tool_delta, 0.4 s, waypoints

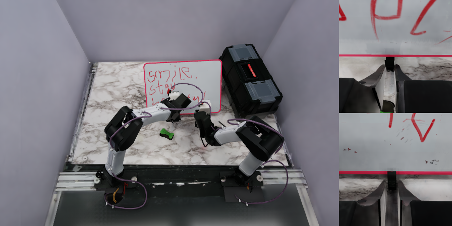R 163 923 497, -5 45 89, 100 -1 6, 13. L 12 922 492, -1 84 55, 100 0 2, 14. Camera 954, 0 87 49, 100 0 0

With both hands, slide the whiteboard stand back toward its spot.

R516471503498500501487 L514465494501500501486
